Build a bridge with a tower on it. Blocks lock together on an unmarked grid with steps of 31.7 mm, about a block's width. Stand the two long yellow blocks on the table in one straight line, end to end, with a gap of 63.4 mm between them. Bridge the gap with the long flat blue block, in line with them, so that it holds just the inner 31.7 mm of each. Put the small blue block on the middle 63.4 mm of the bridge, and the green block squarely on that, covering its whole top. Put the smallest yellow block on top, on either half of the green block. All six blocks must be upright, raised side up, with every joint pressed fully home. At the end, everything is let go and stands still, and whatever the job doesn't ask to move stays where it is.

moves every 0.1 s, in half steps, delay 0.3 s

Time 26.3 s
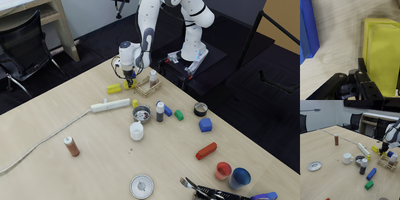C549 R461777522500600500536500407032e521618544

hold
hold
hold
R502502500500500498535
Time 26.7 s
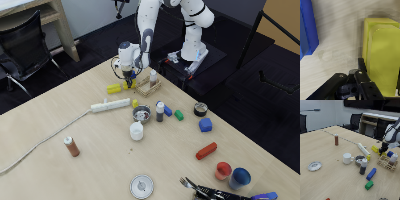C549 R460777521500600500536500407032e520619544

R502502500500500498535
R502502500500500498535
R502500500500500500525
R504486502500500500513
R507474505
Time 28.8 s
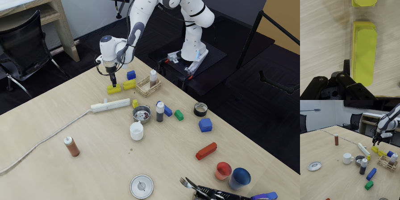C549 R435761510500600497532497405066e520620543

R494486513508504501500
R496488514508502501500
R498488512506502501500
R501490506
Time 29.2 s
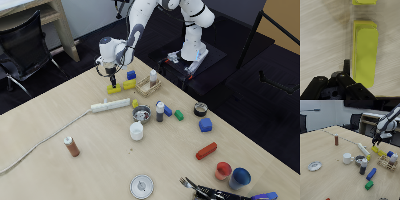C549 R435763510500600497532497405066e519621543

R504492502
R506492501
R506494499
R504494499
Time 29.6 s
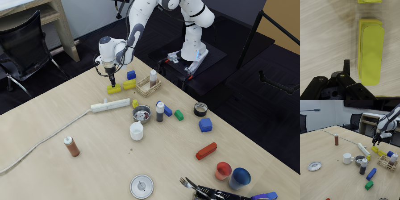C549 R433762511500600499531500405066e519621543

R504494501
R504496502
R503498504
R504500502
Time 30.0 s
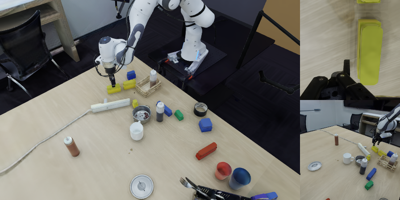C549 R434762511500600500531500405066e519621542

R506500503
R506500503
R504500502
hold
hold
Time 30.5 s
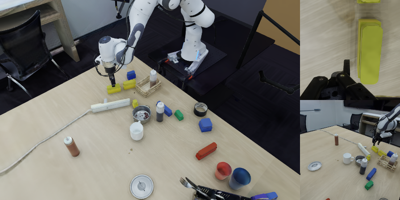C549 R434761511500600500531500405066e519621543

hold
hold
hold
R490508497
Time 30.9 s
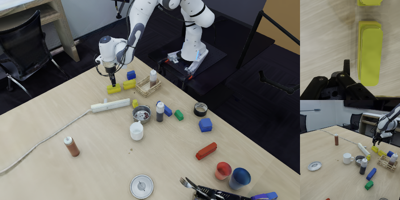C549 R434761511500600500531500405066e519621543

R482514498
R482536496
R482560496
R482582496
R480598496
R481594492
R481582490
R481560488
R481542488
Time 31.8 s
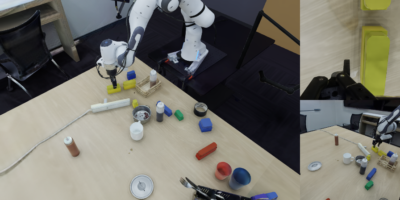C549 R435768513500600502531501405066e517624541

R480528485
R480522485
R482520486
R482522486
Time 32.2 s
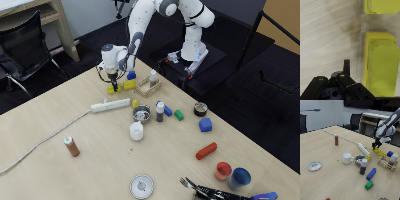C549 R436775513500600502531502405066e515629540

R483522488
R483522490
R487518492
R493512495
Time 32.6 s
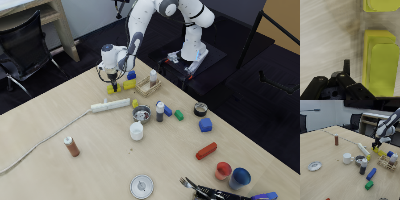C549 R435775513500600502531502405066e515629540

R499504496
R501498496
R502494498
R504492501
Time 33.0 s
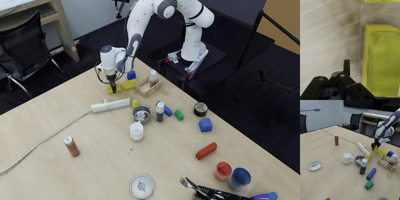C549 R433778512500600500531500405066e513632541

R504494501
R506494501
R506494501
R506494501
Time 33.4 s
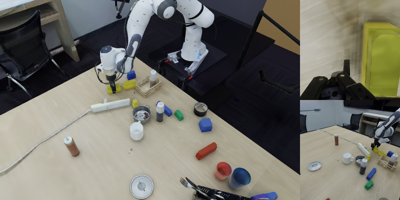C549 R432778511500600500531500405066e513632540

R506494501
R506494501
R506494501
R506494501
R506494503
R506496503
R505498505
R505498505
R504500502
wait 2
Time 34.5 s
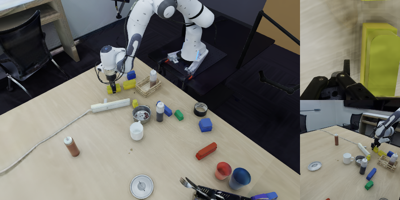C549 R433777511500600500531500405066e513632540

hold
hold
R498500502500500500460
R498500502500500500460
R498500502500500500460
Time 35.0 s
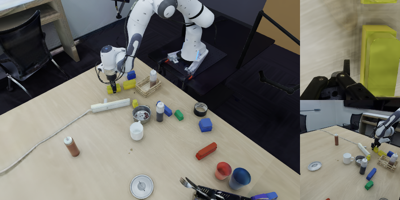C549 R434777511500600500531500405066e513632540

R498500502500500500460
R498498502500500500468
R498500502500500500469
R498500502500500500469
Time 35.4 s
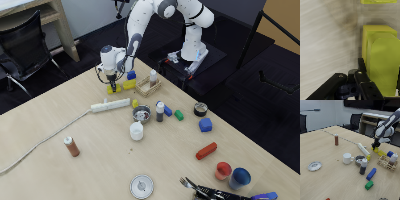C549 R433777511500600500531500405032e513632540

hold
R504486502
R508474503
R485456492500496500490
R462442483500494500490
R447468475502490500490
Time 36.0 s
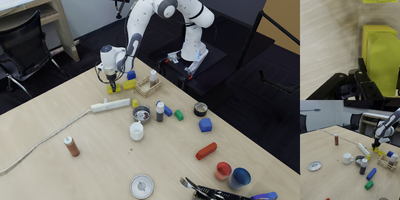C549 R433777511500600500531500405032e513631541

R437500472502490500490
R450536482502492500490
R465562492504494501490
R476566499
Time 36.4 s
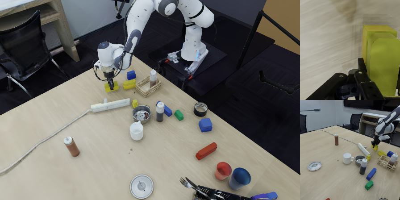C549 R430770509500600498533499406032e514629541

R482558502
R478538501
R476524499
R474516499
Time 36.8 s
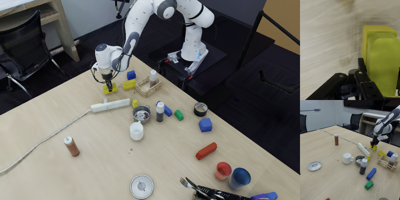C549 R428774508501600499535499406032e513633540

R476516499
R476516499
R478518499
R480518499
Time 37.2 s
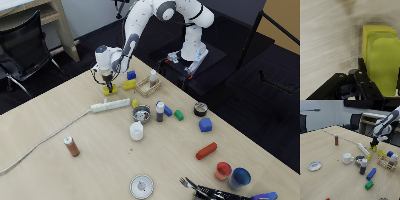C549 R428775508502600500535499406032e512635540

R484516500
R490512499
R497504496
R503500494
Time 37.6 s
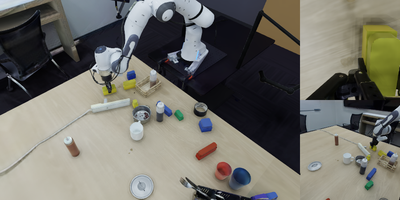C549 R426776508500600500536500407032e511636540

R506500497
R506500497
R506500499
R506500499
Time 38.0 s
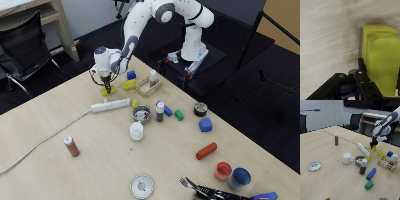C549 R424777508500600500537500407032e510638540

R511500495
R515498494
R515498494
R514498498
R514498500
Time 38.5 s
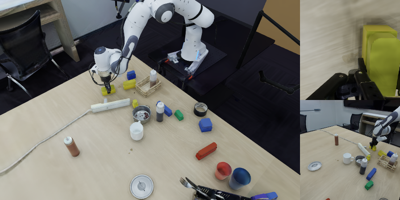C549 R424777508500600500537500407032e510638540

R514498502
R514498502
R514498502
R514498502
R514498502
R517498506
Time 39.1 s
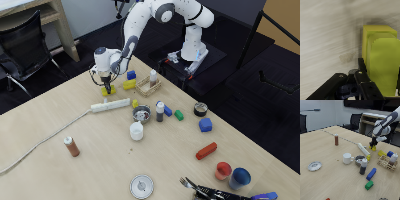C549 R424777507500600500536500407032e510638540

R521496511
R521496511
R521496511
R519496510
R519496510
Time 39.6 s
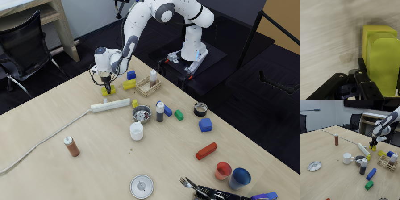C549 R424777507499600500536500407032e510638540

R519496510
R519496510
R517496508
R513496508
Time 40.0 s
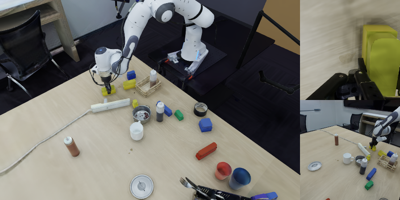C549 R425777507499600499536500407032e511637540

R507496505
R506496503
R504496502
R502496502
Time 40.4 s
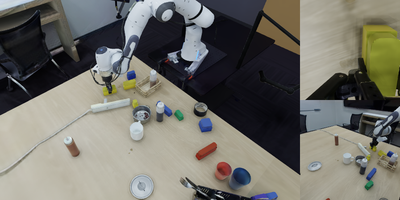C549 R426777508500600500536500407032e511636540

R502496502
R502496502
hold
hold
R498496500
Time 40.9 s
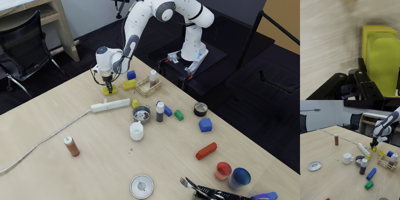C549 R427777508500600500536500407032e511636540

R496496499
R496496499
R492496497
R490496497
R486498496
R482498496
R482498496
R482498496
R482498496
R482498496
R484500498
R488502498
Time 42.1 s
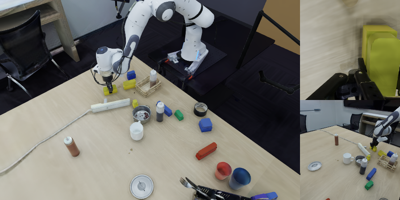C549 R427777508500600500536500407032e511636540

R492506499
R496510499
R498512500
R498510500
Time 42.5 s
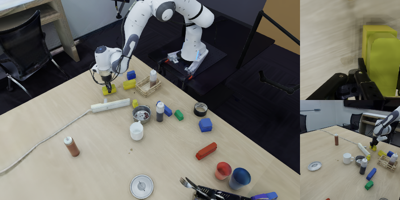C549 R426776508500600500536500407032e511636540

R498504500
hold
hold
hold
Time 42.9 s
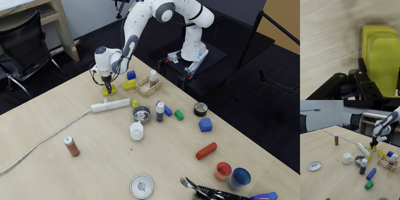C549 R425777508500600500536500407032e511637540

hold
R500498500500500500535
R500498500500500500535
R500498500500500500535
R502498500500500500526
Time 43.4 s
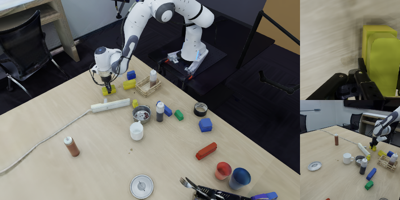C549 R425777508500600500536500407032e511637540

R506488503500500500513
R510478503
R512440503
R514400502500498500500
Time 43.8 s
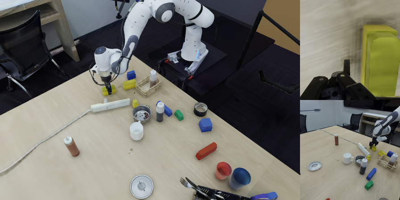C549 R425777508500600500536500407066e511637540

R541368495500484498500
R572350489501472496500
R618370475501446496500
R656396461501426496500
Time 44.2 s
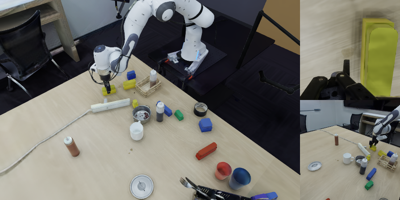C549 R423772507499600500537500407066e512634540

R688436451501410496500
R700464447501402496500
R702482447498398498500
R700488451498398500500
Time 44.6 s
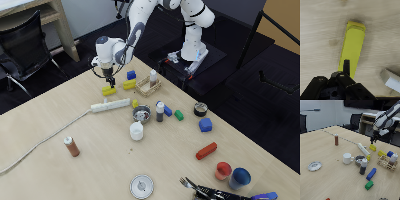C549 R434754501499600501559501419066e521620542

R694486452498396500500
R691482454498396502500
R689478453498396502500
R687478453496396501500
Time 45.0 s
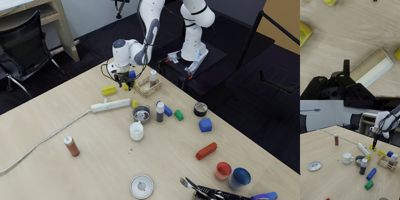C549 R462754490501600501591500458066e530610543

R683478455498398502500
R679478454498398502500
R659480458498406502500
R640482459498416502500
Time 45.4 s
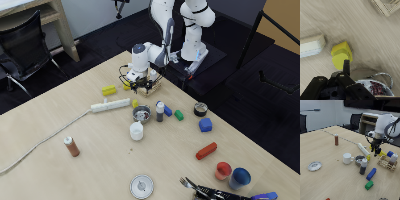C549 R489754479501600501600499509066e538605542

R600504474498436502500
R570528489498452502500
R540550501498470502500
R523568507496482499500
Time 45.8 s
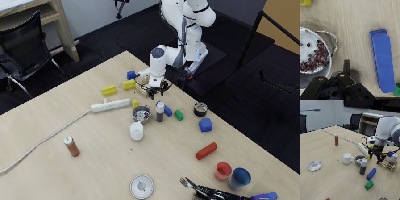C549 R512753470501600501585499552066e544602540

R515562510496490498500
R511550511498492498500
R509528507498494500500
R506510501498494502500
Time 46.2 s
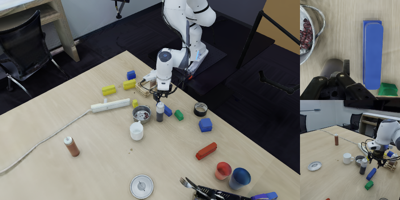C549 R519759469500600501577500563066e544604537

R504500497498494502500
R504496497
R504496497
R504496499
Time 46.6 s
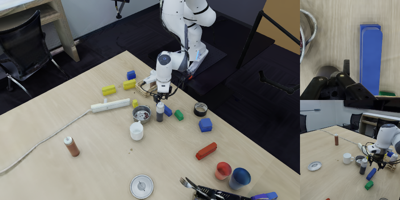C549 R519764471500600501577499564066e542607535

R504498499
R504498501
R504498502
R503498504
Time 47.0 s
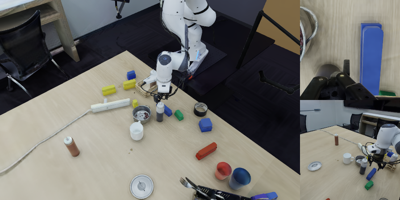C549 R519764470500600501576500565066e542607535

R501498504
R503498504
R501498504
R501498504
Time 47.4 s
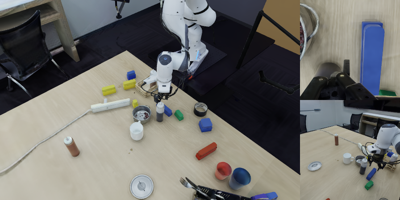C549 R520764470500600500575500566066e542607535

hold
hold
hold
hold
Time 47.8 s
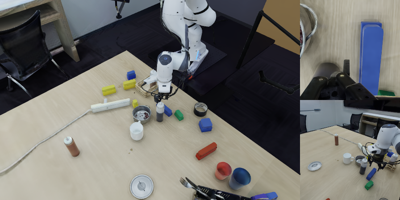C549 R520764470500600500575500566066e542607535

hold
hold
hold
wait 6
R499504496
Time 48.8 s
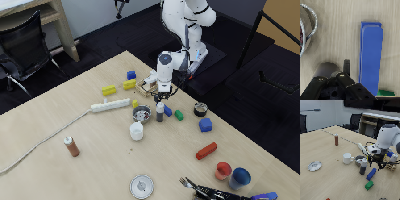C549 R520764471500600500575500566066e542607535

R497506492
R497514492
R497524492
R497538492
R499550490
R502562488
R504570486
R502574484
R501574480
R499568478
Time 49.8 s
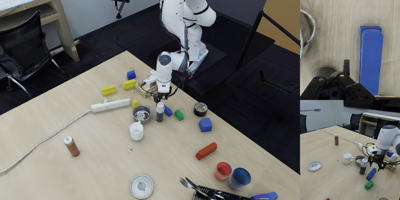C549 R519766472500600500575500566066e541608534

R499564478
R501554480
R502548484
R502540484
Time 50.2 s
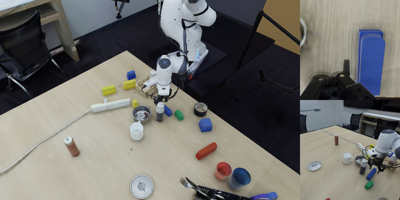C549 R520773472500600500574500567066e539612530

R502534484
R500530482
R500528482
R500526482
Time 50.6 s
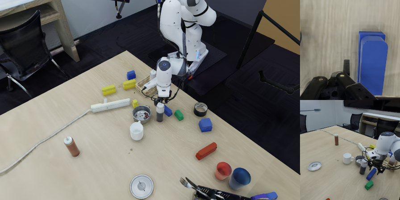C549 R520776473501600500574500567066e538615528

R500526482
R500526484
R500520488
R499512494
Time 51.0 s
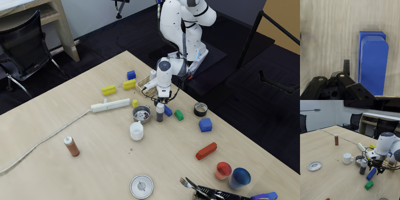C549 R520777472500600500575500567066e538615527

R498504498
R498496502
R499492504
R499492504
